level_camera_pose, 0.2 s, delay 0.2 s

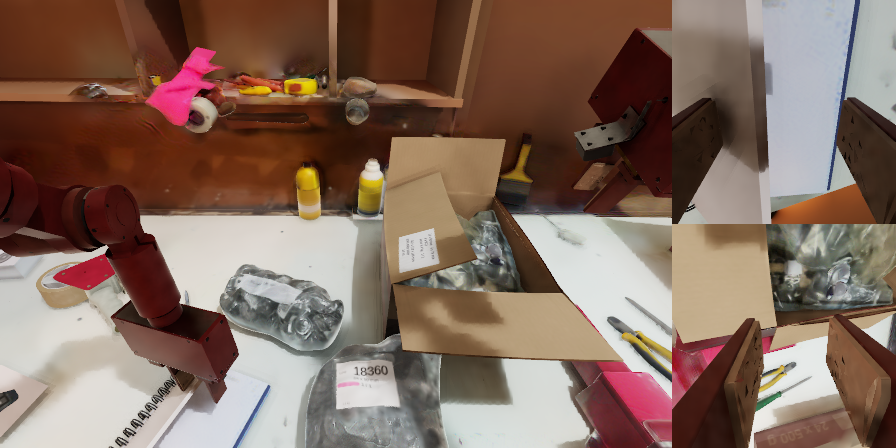R 291 161 322, 2 94 35, 7 -35 93, 27. L -190 444 264, 9 100 -2, 94 -10 -34, 51. Base. Camera 535, 0 54 84, 100 -1 0
R573540330502594535507465593027 L452611316509600498594490466051 B500500500

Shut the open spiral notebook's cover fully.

R573540331502594535507465594026 L459622313507600498594493466050
